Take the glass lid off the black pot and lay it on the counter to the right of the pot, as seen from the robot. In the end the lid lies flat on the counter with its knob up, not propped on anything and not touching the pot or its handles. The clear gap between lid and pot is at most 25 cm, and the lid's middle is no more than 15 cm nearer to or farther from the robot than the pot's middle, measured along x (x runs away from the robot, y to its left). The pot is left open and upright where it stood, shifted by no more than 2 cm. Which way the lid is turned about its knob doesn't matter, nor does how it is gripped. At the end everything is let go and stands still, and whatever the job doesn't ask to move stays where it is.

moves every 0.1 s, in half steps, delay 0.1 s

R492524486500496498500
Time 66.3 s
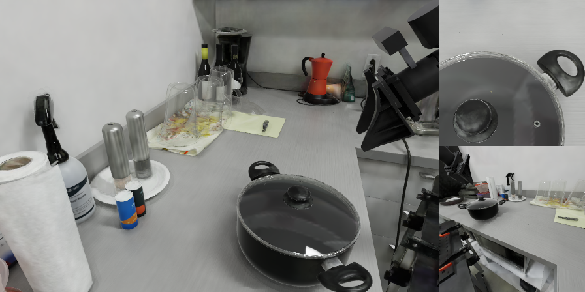C528 R566559365430568521531503595074

R484548473501492496500
R480576464500488490500
R488602463497490481500
R491602472497492479500
R499586482497496479500
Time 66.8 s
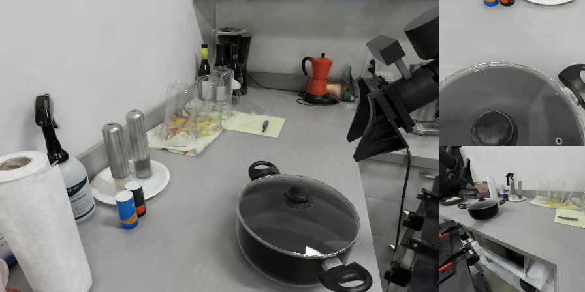C528 R560565360426565517524502597074

R498574487499496482500
R493566491498496486500
R493570491499496484500
R497572491497496481500
R500568490499496484500
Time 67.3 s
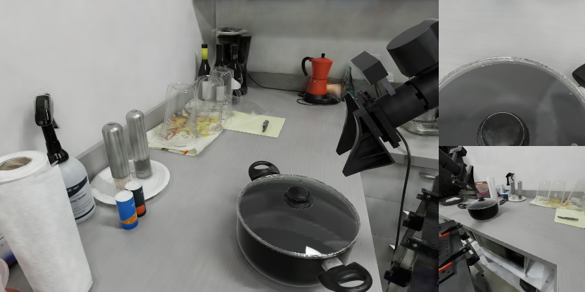C528 R556569359427567516523502597074

R501562492498494486500
R502560490499494484500
R504562490499494484500
R502560490499494484500
R506550491500494486500
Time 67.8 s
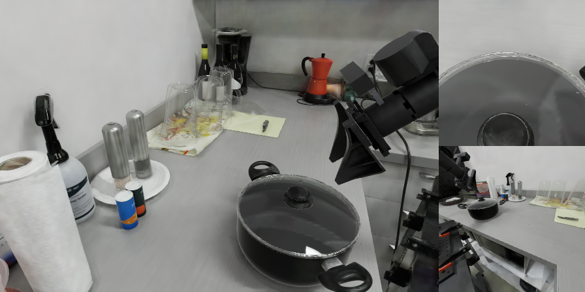C528 R554573359429568515522501598074

R510546491500496488500
R510542491500496488500
R511542494500496488500
R513542494500496488500
R513542494498496487500
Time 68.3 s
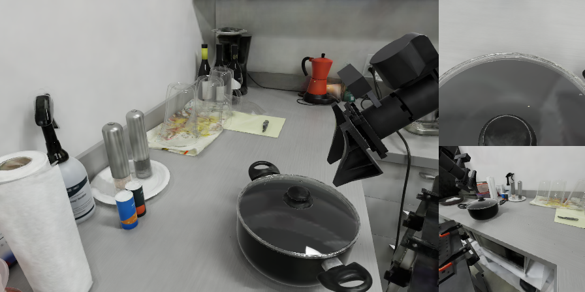C528 R553574358429569515521501598074

R511540494498498487500
R509528493499498492500
R505514495
R504504499
hold
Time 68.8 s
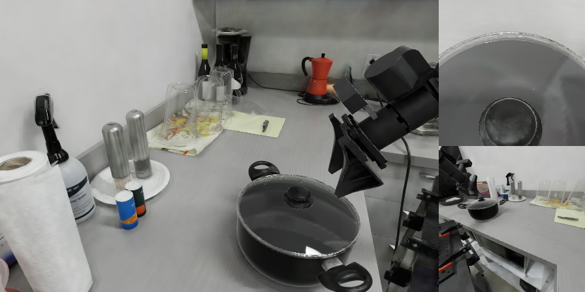C528 R555579357432572513519500598074

hold
R471506505
R446512509
R443510511
R439496510
R437482510502500511500
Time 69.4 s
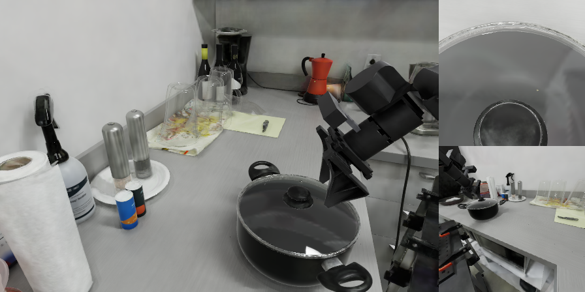C528 R551586358436576512519500598074

R436482509502500513500
R446488507501500508500
R456488507501500508500
R461484505501500508500
R464482506502500511500
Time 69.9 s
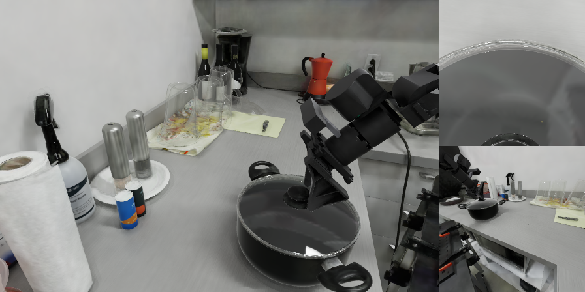C528 R544589359436575512519500598074

R464484506502500511500
R467488504501500508500
R471494503
R471492503501500506500
R473486504501500508500
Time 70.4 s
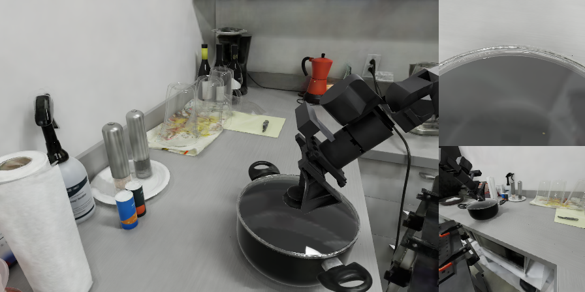C528 R542591360435575513519500598074

R477486504501500506500
R479486503
R479486503
R479486503
R479486503
R484486501
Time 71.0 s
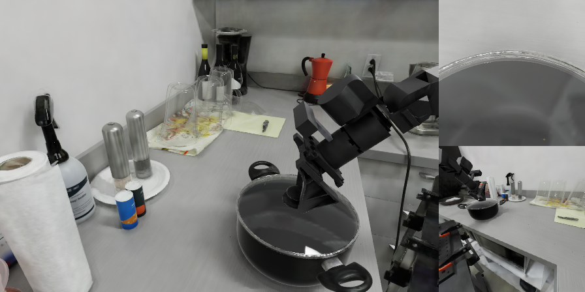C528 R540591360434574513519500598074

R488486500
R492488501
R494490501
R498496502
hold
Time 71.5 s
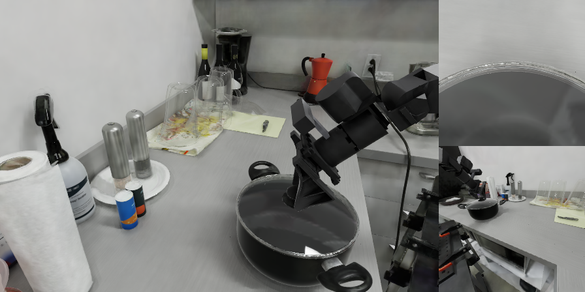C528 R538589360432573513519500598074

hold
hold
R502500500500500500460
R502500500500500500460
R502500500500500500460
R502500500500500500460
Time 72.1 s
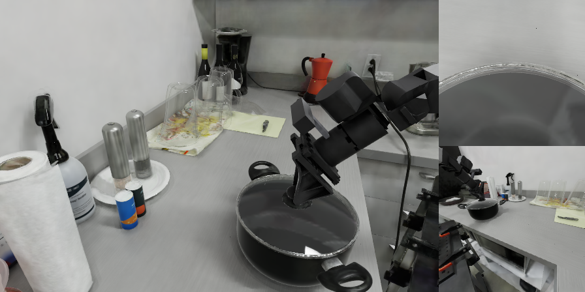C528 R538589360432573513519500598042

R502500500500500500460
R502500500500500500460
R489486502500500502490
R479474505499500504490
R475452506
R470432507501500506490
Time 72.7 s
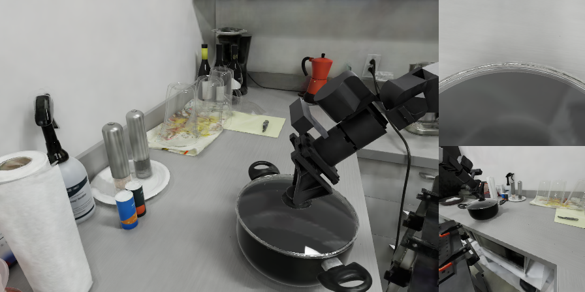C528 R538589360434574513519500598042

R473408505501500508490
R473384505500500510490
R473396505502500514490
R470418507503500519490
R481448505502500514490
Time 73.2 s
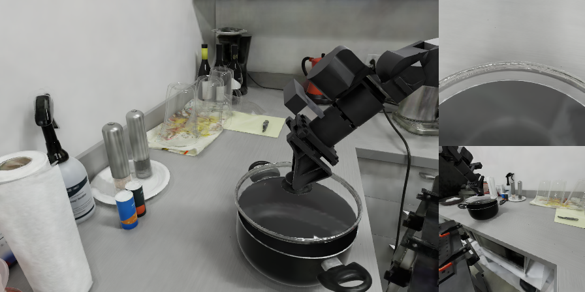C528 R536580360437576512519500598042

R487460504502500511490
R487460502502500511490
R487460502502500511490
R489460504502500511490
R491466503501500508490
R496476501501500506490
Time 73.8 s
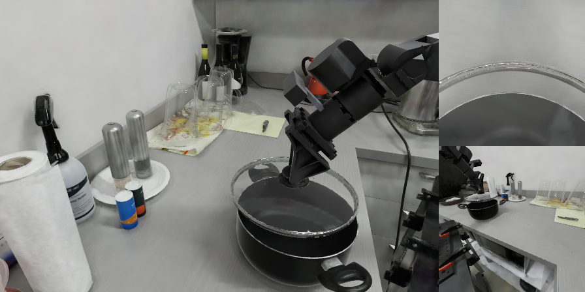C528 R535577361434574513519500598042

R498484500
R502488498
R502488500
R510490524499504504490
R520490548499510504490
R530490572500514502490
R538494588502516502490
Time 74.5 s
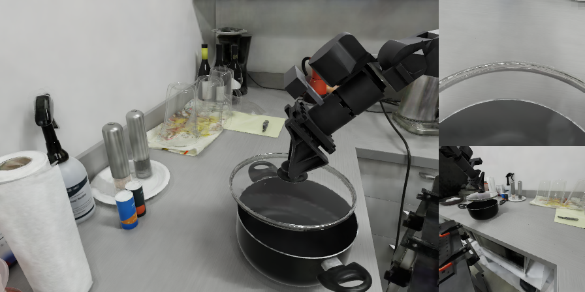C528 R535574366433573514522501597042

R541500590502516500490
R533506556500508498490
R532512550500506498490
R535514555498506498490
R540514566496508497490
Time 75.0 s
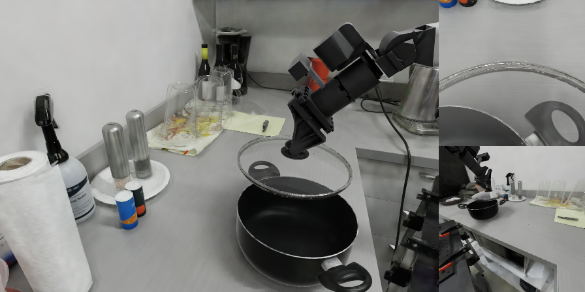C528 R540573380434572522532500595042

R536514553499508496490
R535514557501510496490
R535514559499510496490
R537514567498510498490
R529514556498508498490
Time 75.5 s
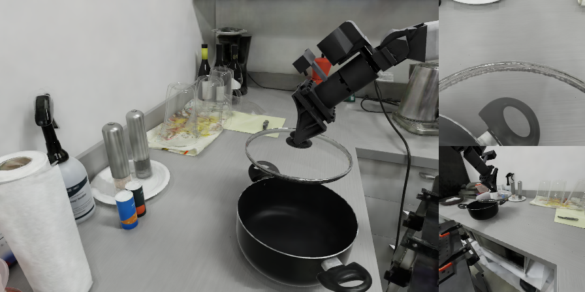C528 R546573393436572527539501592042

R528512560498508498490
R524512563498508498490
R524512573498510498490
R516518560498508498490
R519530564497508495490
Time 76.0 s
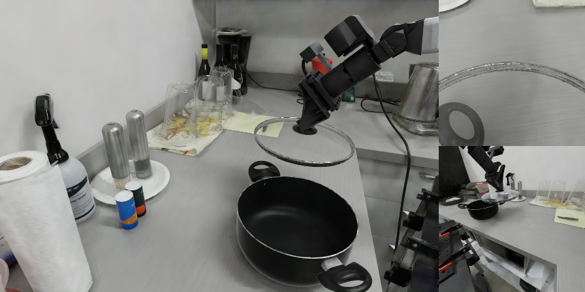C528 R552570407438570534548500588042

R521538567495508493490
R523540579493510493490
R520536560495508493490
R520542560497508495490
R520550562496510497490
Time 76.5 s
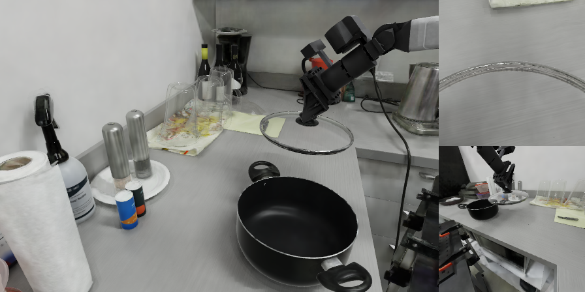C528 R558572421442571539555500583042

R518558574494510497490
R516552560494508497490
R515566553497510495490
R510576546496510497490
R512594549496512497490
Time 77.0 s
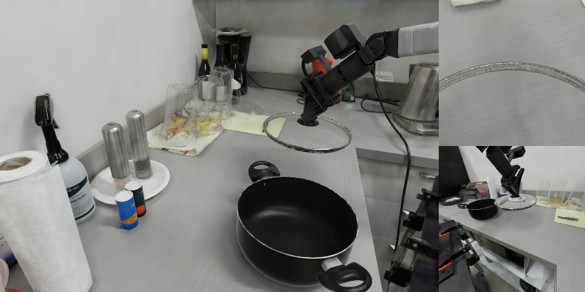C528 R561576433443569544561500579042

R521596530491510492490
R530620517486514489490
R527638507486516489490
R523654506486518489490
R527636496482516487490
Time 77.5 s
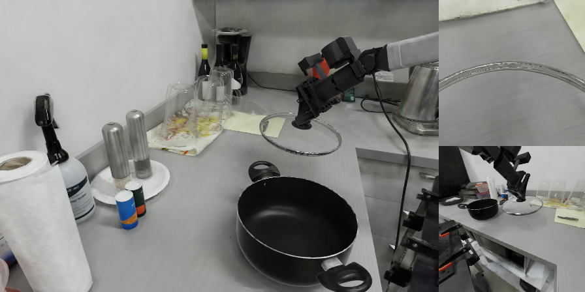C528 R561584440444566550565499576042

R530634489482516487490
R526620490486516489490
R522614492489516492490
R524612488488516490490
R525610482486514489490
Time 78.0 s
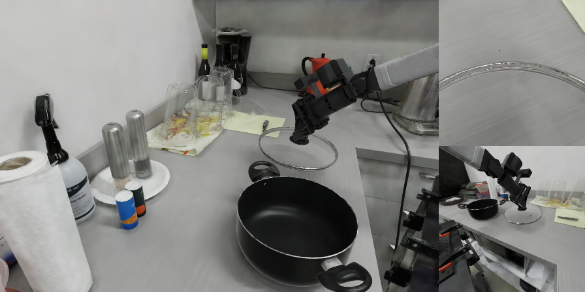C528 R562598441448567553571500571042

R526604480486512489490
R523588482488510490490
R521584481488508490490
R519580481488508490490
R520584479488508490490
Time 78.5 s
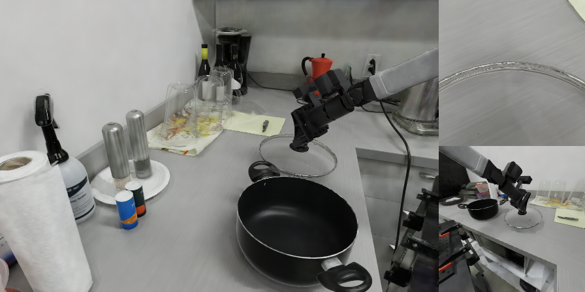C528 R562603442450568554573500568042

R522588477488508490490
R520590477488508490490
R520586475488506490490
R520578475488504490490
R521572473488504490490
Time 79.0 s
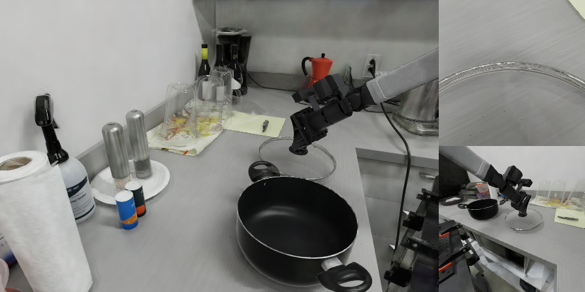C528 R563606442451568555575500566042

R519568475488504490490
R519568475488504490490
R519568475490504490490
R516560476490502490490
R511542482491502492490
